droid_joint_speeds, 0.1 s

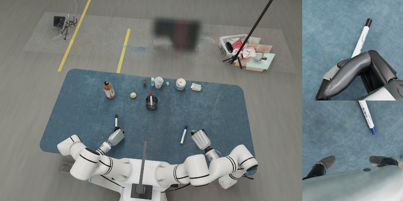R joints 18 -76 -28 -84 -99 100 -57, 276 -328 128, 48 -9 -87, 65 71 29, 63, tips 3 87 132, -6 142 144, -16 85 90, -29 92 71, -48 91 67. L joints -23 -105 32 -73 81 96 83, 280 234 32, 58 28 -77, 55 -83 11, 15, tips -3 101 111, 15 122 138, 21 84 89, 45 91 98, 52 87 60. Camera -99 -32 1259, 47 3 -88, 10 -100 2

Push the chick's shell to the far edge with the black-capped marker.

[0.00, 0.00, 0.00, 0.00, 0.00, 0.00, 0.00, 0.34, 0.000, 0.000, 0.000, 0.000, 0.000, 0.000, 0.000, 0.000, 0.000, 0.000, 0.000, 0.000, 0.000, 0.000, 0.000, -0.10, -0.02, -0.34, -0.24, -0.13, 0.02, -0.33, 1.00, 0.000, 0.000, 0.000, 0.000, 0.000, 0.000, 0.000, 0.000, 0.000, 0.000, 0.000, 0.000, 0.000, 0.000, 0.000]
